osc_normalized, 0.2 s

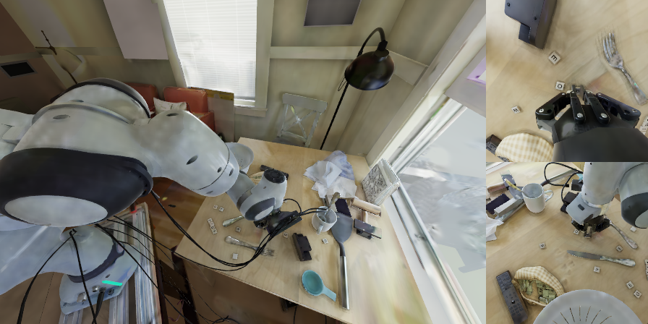R 569 -128 13, 0 0 -100, -100 2 0, 17. Camera 330 -358 709, 35 64 -68, 87 -49 -2

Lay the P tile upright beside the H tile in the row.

[-0.006, 0.007, 0.088, 0.004, -0.001, -0.028, 0.99]
